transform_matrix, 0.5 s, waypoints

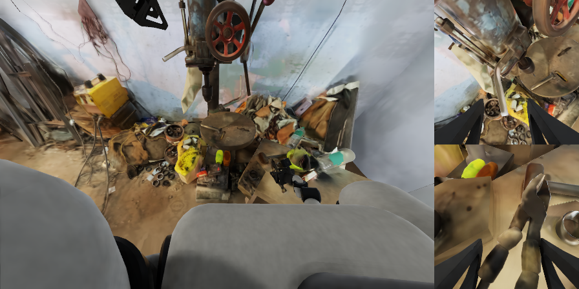R 466 -295 98, 74 31 -59, 38 -92 0, 58. L 527 219 757, 73 -41 -55, -68 -57 -47, 44. Base. Camera 64 61 756, 69 1 -72, 1 -100 0
right matrix: 0.549 0.381 0.743 0.466 0.225 -0.924 0.308 -0.295 0.805 -0.002 -0.594 0.098; gripper: 0.058
left matrix: 0.127 -0.675 0.726 0.527 -0.713 -0.571 -0.406 0.219 0.689 -0.467 -0.555 0.757; gripper: 0.044
base: 0.000 0.000 0.000

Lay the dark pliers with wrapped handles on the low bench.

right matrix: 0.549 0.381 0.743 0.446 0.225 -0.924 0.308 -0.305 0.805 -0.002 -0.594 0.043; gripper: 0.018
left matrix: 0.043 -0.622 0.782 0.525 -0.837 -0.450 -0.312 0.205 0.546 -0.641 -0.540 0.759; gripper: 0.045
base: 0.000 0.000 -0.001
